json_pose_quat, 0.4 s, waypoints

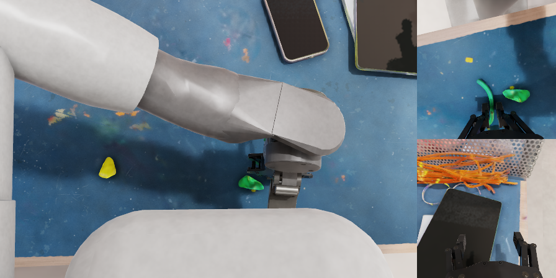R 474 -324 112, 79 23 -57, 27 -96 -1, 72. L 205 -52 13, -9 1 -100, 8 100 0, 12. Camera 125 10 858, 15 5 -99, 2 -100 -4
{"right": {"position": [0.474, -0.324, 0.112], "rotation": [0.069, -0.878, -0.116, -0.459], "gripper": 0.072}, "left": {"position": [0.205, -0.052, 0.013], "rotation": [0.045, -0.041, -0.998, -0.002], "gripper": 0.012}}

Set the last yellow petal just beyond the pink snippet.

{"left": {"position": [0.205, -0.048, 0.046], "rotation": [0.046, -0.042, -0.998, 0.000], "gripper": 0.035}}
